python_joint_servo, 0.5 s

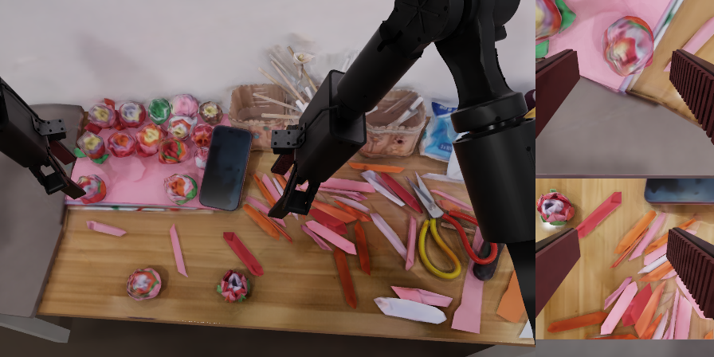R joints -47 61 94 -79 66 111 -57, 537 -189 149, -5 40 -91, 100 2 -5, 66. L joints 13 79 -47 -50 -60 96 10, 586 179 83, 3 -5 -100, -88 -47 0, 67. Camera 242 -244 761, 46 11 -88, 7 -99 -8
right.servo_j([-0.819, 1.058, 1.638, -1.382, 1.147, 1.937, -0.989])
right.gripper.move(0.066)
left.servo_j([0.232, 1.383, -0.819, -0.880, -1.054, 1.673, 0.167])
left.gripper.move(0.067)

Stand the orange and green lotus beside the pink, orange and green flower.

right.servo_j([-0.487, 1.401, 1.469, -0.887, 0.721, 1.682, -0.725])
right.gripper.move(0.068)
left.gripper.move(0.068)
